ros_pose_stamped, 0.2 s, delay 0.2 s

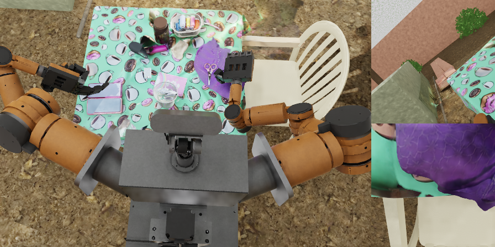R 528 -214 19, 8 -14 -99, -75 64 -15, 30, tips -97 -79 144, -91 -107 146, -66 -124 145, -37 -90 43, -19 -109 35. L 431 509 146, 94 0 -35, 1 -100 3, 151, tips -94 46 167, -183 207 115, -160 232 111, -37 91 42, -19 109 34. Camera -300 -7 1375, 37 1 -93, 6 -100 1
right_pose: {position: {x: 0.5284, y: -0.2137, z: 0.0186}, orientation: {x: -0.415, y: 0.906, z: -0.079, w: 0.010}}
right_gripper: {position: 0.0304}
right_thumb: {thumb_x: -0.0965, thumb_y: -0.0788, thumb_z: 0.1441}
right_index: {index_x: -0.0905, index_y: -0.1070, index_z: 0.1460}
right_middle: {middle_x: -0.0663, middle_y: -0.1237, middle_z: 0.1447}
right_ring: {ring_x: -0.0373, ring_y: -0.0903, ring_z: 0.0426}
right_little: {little_x: -0.0190, little_y: -0.1092, little_z: 0.0349}
left_pose: {position: {x: 0.4308, y: 0.5090, z: 0.1457}, orientation: {x: 0.822, y: 0.013, z: 0.570, w: 0.008}}
left_gripper: {position: 0.1510}
left_thumb: {thumb_x: -0.0943, thumb_y: 0.0461, thumb_z: 0.1670}
left_index: {index_x: -0.1828, index_y: 0.2073, index_z: 0.1151}
left_middle: {middle_x: -0.1599, middle_y: 0.2319, middle_z: 0.1105}
left_ring: {ring_x: -0.0372, ring_y: 0.0908, ring_z: 0.0425}
left_little: {little_x: -0.0187, little_y: 0.1093, little_z: 0.0342}

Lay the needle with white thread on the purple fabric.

right_pose: {position: {x: 0.5288, y: -0.2148, z: 0.0126}, orientation: {x: -0.416, y: 0.906, z: -0.081, w: 0.010}}
right_gripper: {position: 0.0293}
right_thumb: {thumb_x: -0.0968, thumb_y: -0.0795, thumb_z: 0.1434}
right_index: {index_x: -0.0911, index_y: -0.1072, index_z: 0.1447}
right_ring: {ring_x: -0.0378, ring_y: -0.0907, ring_z: 0.0419}
left_index: {index_x: -0.1827, index_y: 0.2072, index_z: 0.1152}
left_middle: {middle_x: -0.1593, middle_y: 0.2314, middle_z: 0.1113}
left_ring: {ring_x: -0.0374, ring_y: 0.0910, ring_z: 0.0421}
